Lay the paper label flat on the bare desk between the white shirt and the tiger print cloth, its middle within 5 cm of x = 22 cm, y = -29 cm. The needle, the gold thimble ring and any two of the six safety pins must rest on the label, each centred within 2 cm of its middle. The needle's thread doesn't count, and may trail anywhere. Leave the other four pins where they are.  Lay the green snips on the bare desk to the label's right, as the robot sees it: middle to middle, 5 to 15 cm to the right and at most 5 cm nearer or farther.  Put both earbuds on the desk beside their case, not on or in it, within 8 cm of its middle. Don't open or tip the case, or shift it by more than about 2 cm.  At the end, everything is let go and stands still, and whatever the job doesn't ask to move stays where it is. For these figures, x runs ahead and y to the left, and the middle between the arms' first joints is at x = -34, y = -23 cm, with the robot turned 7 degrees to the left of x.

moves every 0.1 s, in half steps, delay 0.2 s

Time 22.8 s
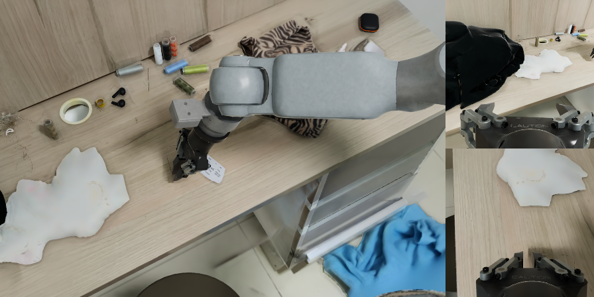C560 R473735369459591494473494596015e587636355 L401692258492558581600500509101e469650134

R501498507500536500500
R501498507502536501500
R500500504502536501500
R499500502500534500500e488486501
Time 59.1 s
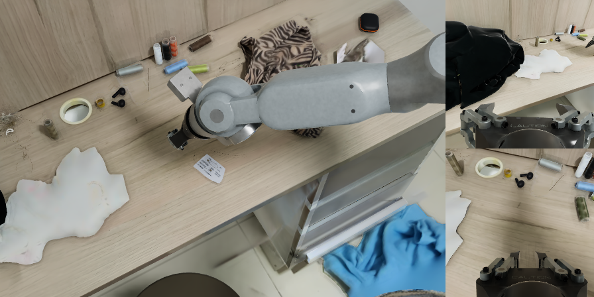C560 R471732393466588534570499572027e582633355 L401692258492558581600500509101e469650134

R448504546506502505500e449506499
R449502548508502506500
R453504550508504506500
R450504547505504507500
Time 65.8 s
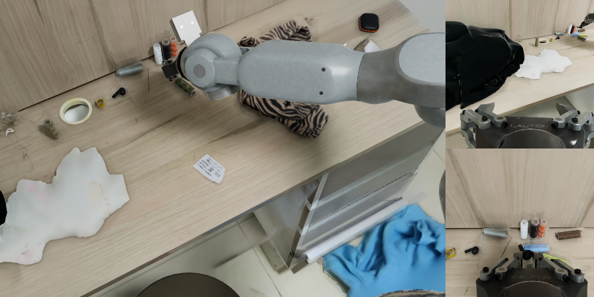C560 R472720434471575560589498546017e575638356 L401692258492558581600500509101e469650134

R559498525501510503490
R562496529504510502490
R563498527502512501490
R563498527502512501490
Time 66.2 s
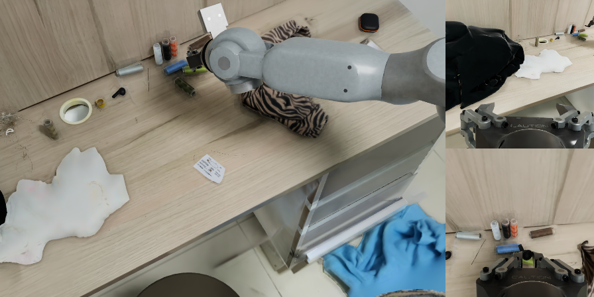C560 R485720440475574563592498539017e584640355 L401692258492558581600500509101e469650134

R562498529502512501490e537516494
R564498529502512501490e537520494
R561500526501512503490
R562496529502512501490
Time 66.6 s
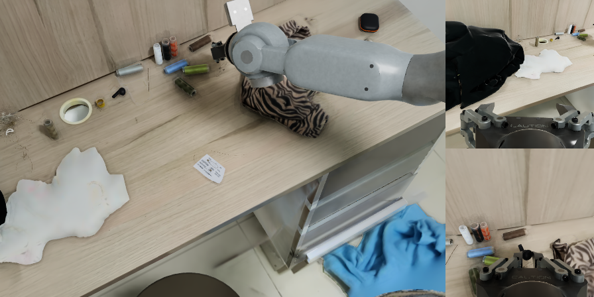C560 R499720446481573566595498531017e592641354 L401692258492558581600500509101e469650134

R562496529502512501490
R563496531502512501490
R566496533502512501490
R566496533504512502490e530518490
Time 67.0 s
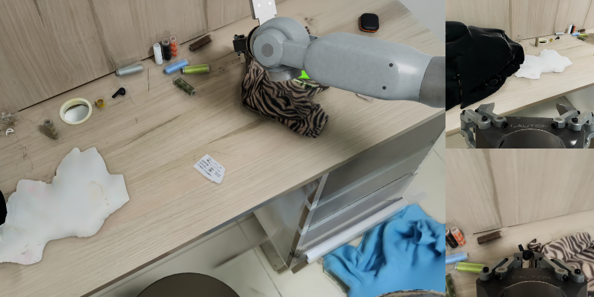C560 R512720451486573567597498523017e598642353 L401692258492558581600500509101e469650134

R567498531504512502490e530522490
R566502529502514501490
R565496530502514501490
R564494532502512501490
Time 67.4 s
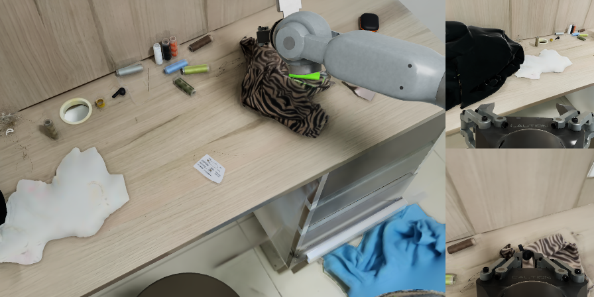C560 R525720457491571570599498515017e604644351 L401692258492558581600500509101e469650134

R568496534502512501490
R566498533502512501490
R567498531502514501490e517518493
R567496531502514501490e517520493
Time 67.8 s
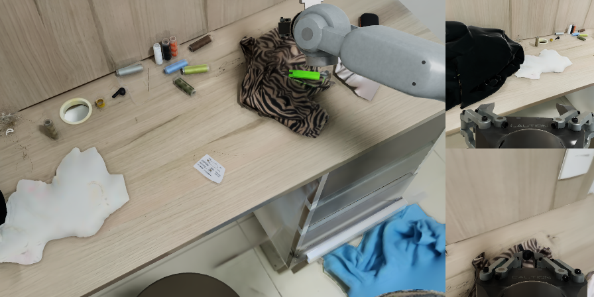C560 R539720463497571571600498506017e607645350 L401692258492558581600500509101e469650134

R567498531501512503490
R569496532504512502490
R569500532504514500490
R565506530502514501490
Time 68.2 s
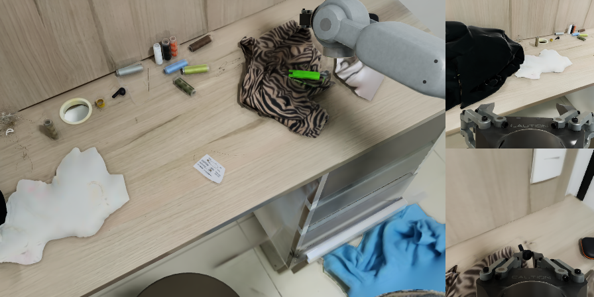C560 R552720469502570571600499498017e610647349 L401692258492558581600500509101e469650134

R561518530502512501490
R559528529502510501490
R543542521502506501490e494530499
R529542514e494532499
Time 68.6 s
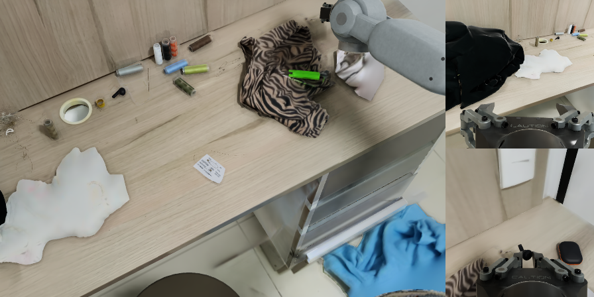C560 R565722475508569572599499489017e611649348 L401692258492558581600500509101e469650134

R518540509
R510518507
R505514507
R502516505
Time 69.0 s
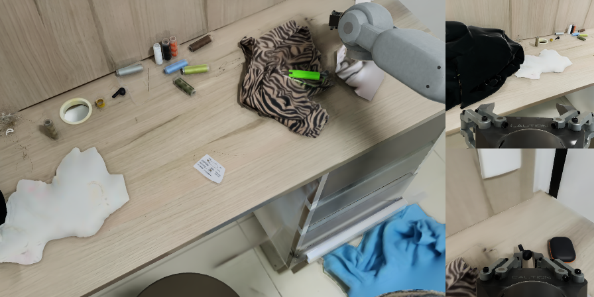C560 R571730477509569572599499488017e610653348 L401692258492558581600500509101e469650134

R504520504
R504516504
R502512505
R500512504
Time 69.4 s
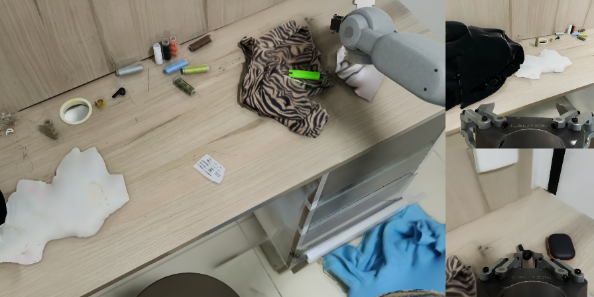C560 R573734478509569572599499488017e610655348 L401692258492558581600500509101e469650134

R500512504
R501514503
R501506503
hold
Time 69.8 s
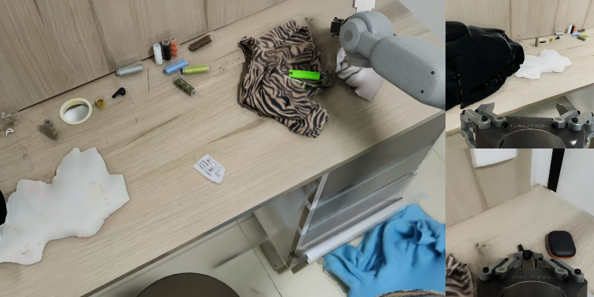C560 R573737478509569572599499488017e609656348 L401692258492558581600500509101e469650134

R496498504
R496498504
R496498503
R497498501
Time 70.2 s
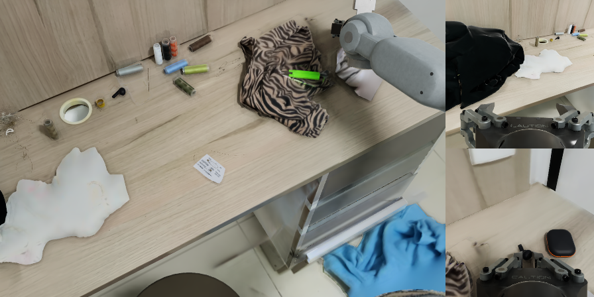C560 R574738478509569572599499488017e608656348 L401692258492558581600500509101e469650134

hold
R499498502500500500514
R497498501500500500511
R497498501500500500508
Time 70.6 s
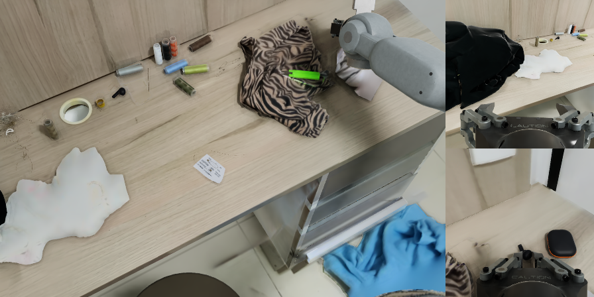C560 R573738478509568572599499487018e608656348 L401692258492558581600500509101e469650134

hold
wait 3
R498480499500498500500
R496460498498496499500
R487440496500490500500
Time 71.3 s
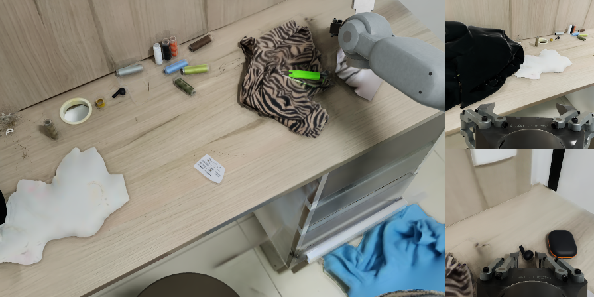C560 R573737478509569572599499488027e608656348 L401692258492558581600500509101e469650134

R477434493500486500500
R461444485498482499500
R446456482498480499500
R438474476497480501500
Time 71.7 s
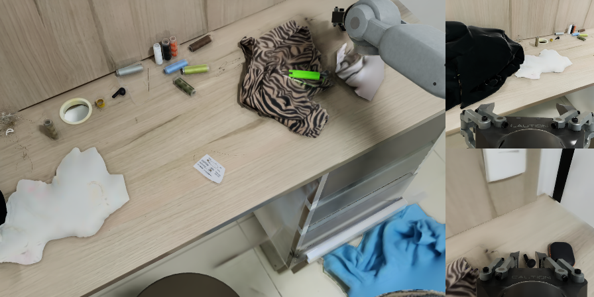C560 R570726477505569572600498495027e613651347 L401692258492558581600500509101e469650134

R435484474499480502500
R435496474498482499500
R434502471498482499500
R429500471498482499500e495508502
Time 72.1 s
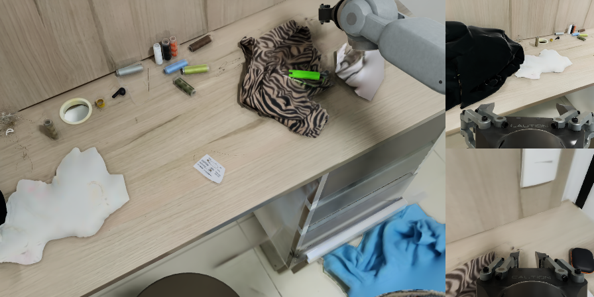C560 R558721473495570571600498509027e614648347 L401692258492558581600500509101e469650134

R429502471498482499500e492508503
R429504471497482501500
R432506471498482499500
R433502473498484499500
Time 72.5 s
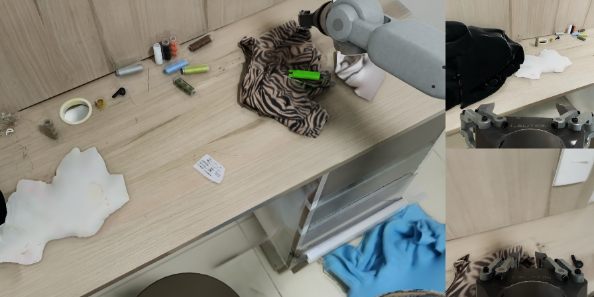C560 R544720468487571569598498521027e613649347 L401692258492558581600500509101e469650134

R428502471498482499500
R429500471498482499500
R434502471498482499500
R431502472498482499500
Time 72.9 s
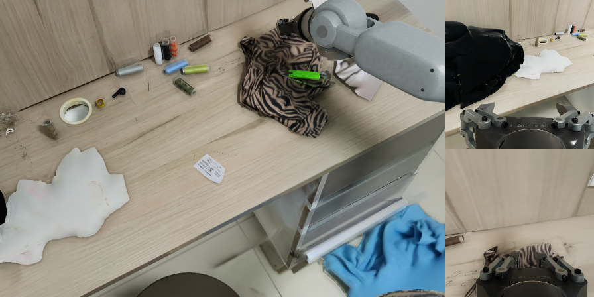C560 R531720462479572567595497532027e610649348 L401692258492558581600500509101e469650134

R433502473498484499500
R431500472498484499500
R431502472498482499500
R433502473498482499500
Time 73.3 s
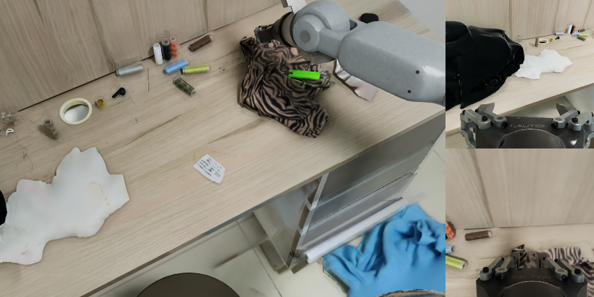C560 R517721457472573563590497543027e606648350 L401692258492558581600500509101e469650134

R436502475498484499500e470482510
R438500476498484499500e470478512
R438498476498484499500
R438500476498484499500
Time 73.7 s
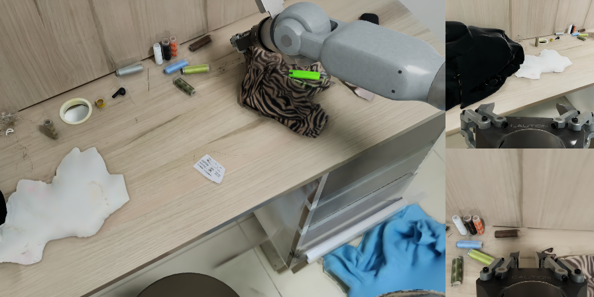C560 R503721451465574558584498555027e600647352 L401692258492558581600500509101e469650134

R438502476498484499500
R436502475498484499500
R437502478498484499500
R437502478498484499500e456480507
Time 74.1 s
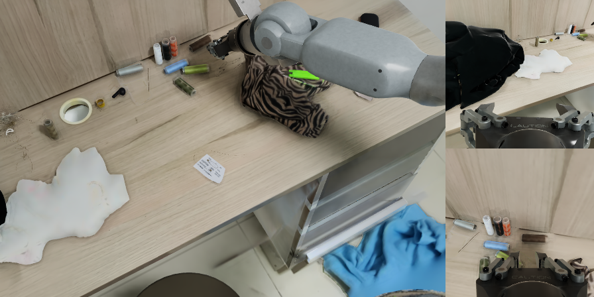C560 R489721446458574552577498564027e593645354 L401692258492558581600500509101e469650134

R439502479499484497500e454476506
R441498480501484498500
R439500479498484499500
R440502477498484499500
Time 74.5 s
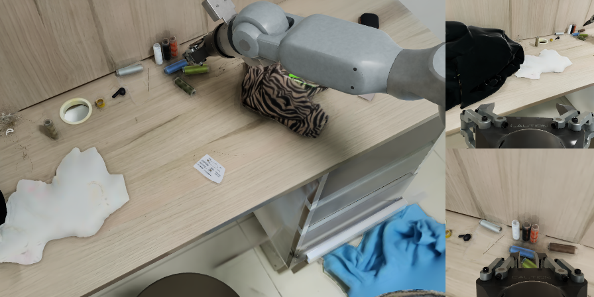C560 R476721440453575546568498573027e584642355 L401692258492558581600500509101e469650134

R439500479498486499500
R439502479498486499500e446484500
R439500479499484497500e441482497
R442502482501482498500
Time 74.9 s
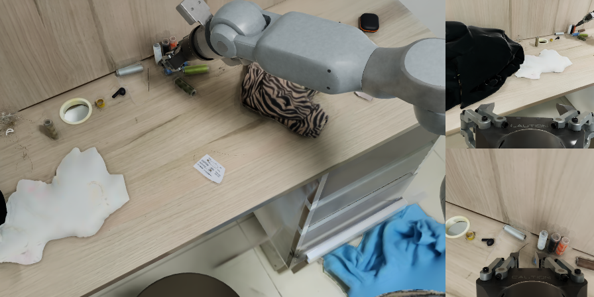C560 R462721434448576539559499581027e575642355 L401692258492558581600500509101e469650134

R442508482500484500500
R470510494500492500500
R475520492498494499500
R476528495499496497500e462504492
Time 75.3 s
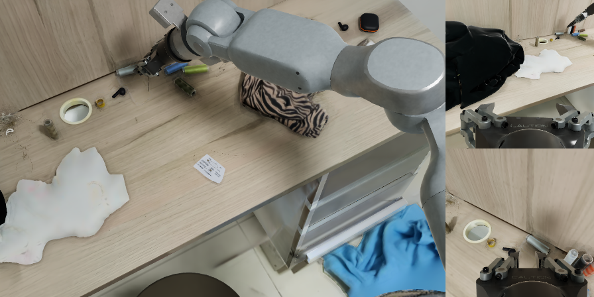C560 R450721430444576532549499587027e564640355 L401692258492558581600500509101e469650134

R467530486500494500500e458506490
R485518495
R499518502
R496524498
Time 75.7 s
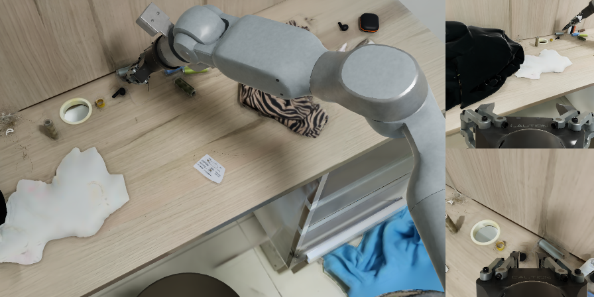C560 R444725427443577529545499589027e557641353 L401692258492558581600500509101e469650134

R492528494
R495524497
R498518499
R497518496
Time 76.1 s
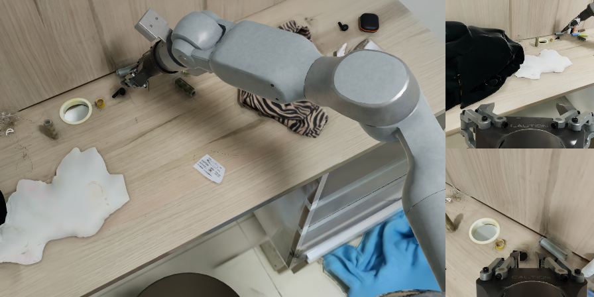C560 R443728427443577530545499589027e555643353 L401692258492558581600500509101e469650134

R496518496e485502495
R496520496e484500496
R500510500
hold
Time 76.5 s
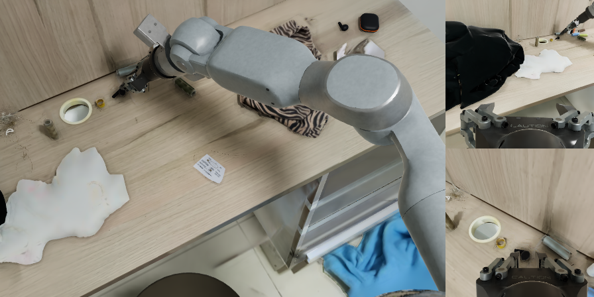C560 R442732427443577529545500589027e553644352 L401692258492558581600500509101e469650134

hold
hold
R496510503
R492516503
R491524500
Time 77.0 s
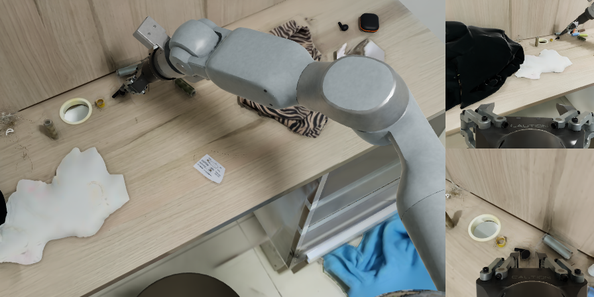C560 R442732427443577530545500589027e552645352 L401692258492558581600500509101e469650134

R494518499
R497514501
R499516502
R497520501
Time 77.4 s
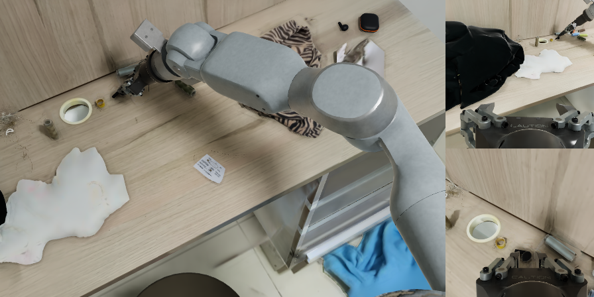C560 R440735427443577530545500589027e549647351 L401692258492558581600500509101e469650134

R498520499
R498514499
R500510500
R501506498
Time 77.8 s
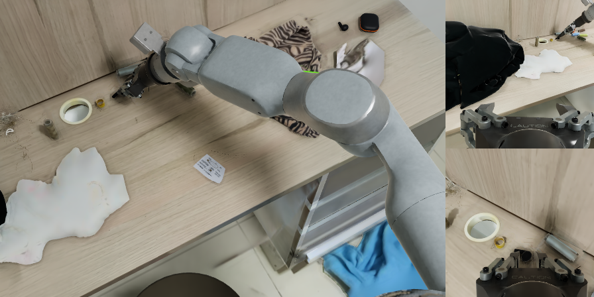C560 R439737428443577530545500589027e547649350 L401692258492558581600500509101e469650134

R501506498
R501506498
R501506498
R499504497
hold
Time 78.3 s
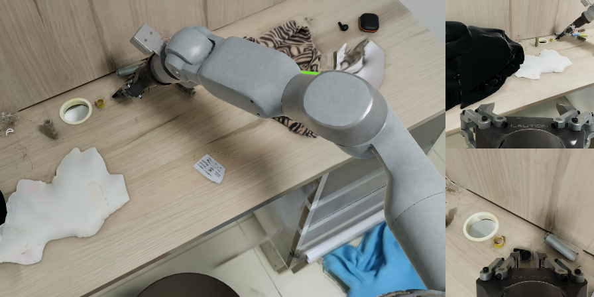C560 R439738428443577530546500589027e546650349 L401692258492558581600500509101e469650134

R501502498499500497483
R501500498498500499483
R500500500500500500488
R501498503500502500493
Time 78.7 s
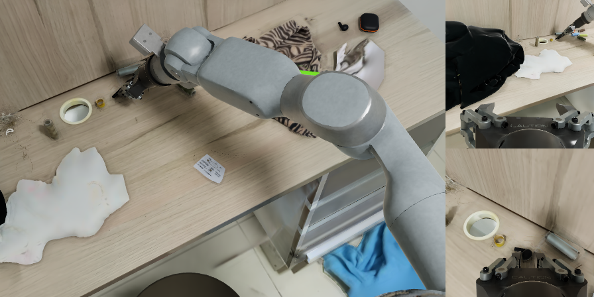C560 R439738427443577529545500589020e546650349 L401692258492558581600500509101e469650134

R502500501500502500493
R501500498500500500493
hold
hold
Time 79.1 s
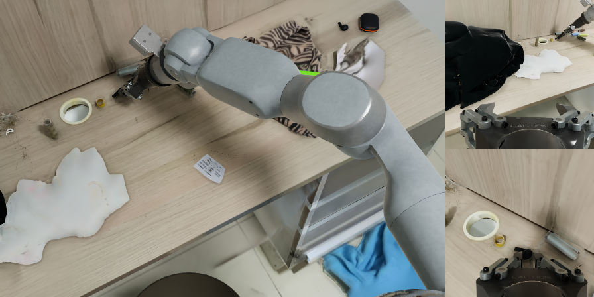C560 R439738428443577530546499589017e546649349 L401692258492558581600500509101e469650134

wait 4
R504480502
R507460504500504500490
R513440506500510500490
R515434501499512502490
R524438501499510502490
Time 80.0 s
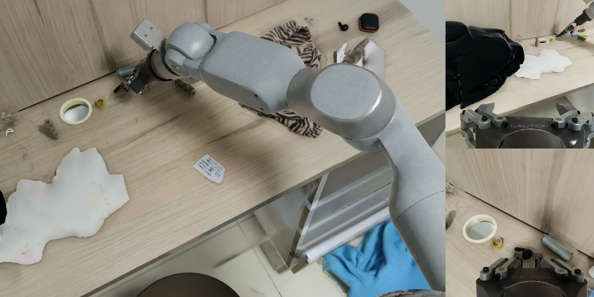C560 R441733429445577532548499588017e550646351 L401692258492558581600500509101e469650134

R536448504500512500490
R549464509498514499490
R554476509497514501490
R561490512499514502490
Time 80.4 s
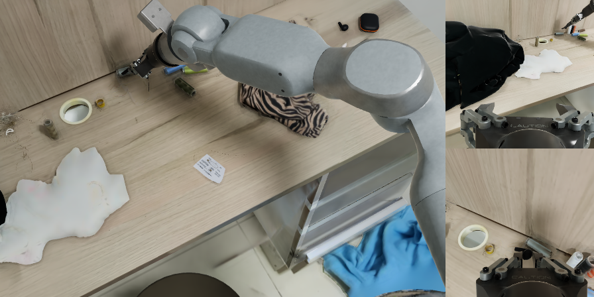C560 R448722431448577537557499582017e559638354 L401692258492558581600500509101e469650134

R561496512499512502490
R562500511500512500490
R562498515500514500490e542480501
R560498514499512502490e540480500
